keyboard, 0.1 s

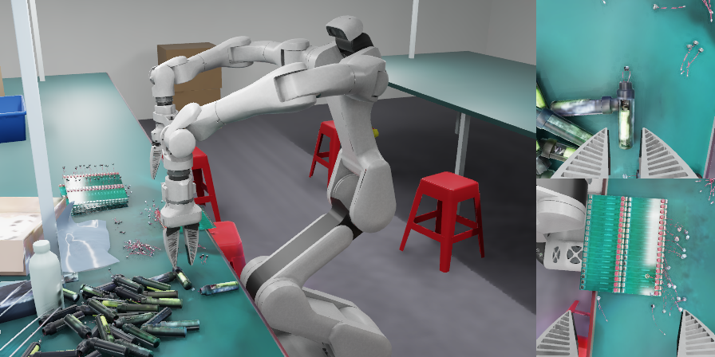R -333 700 1966, 6 99 -13, -91 0 -42, 119. L -229 760 1441, -1 100 0, 89 1 46, 37. Base. Camera 830, 0 34 94, 100 0 0

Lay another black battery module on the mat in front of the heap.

L> a1 f3
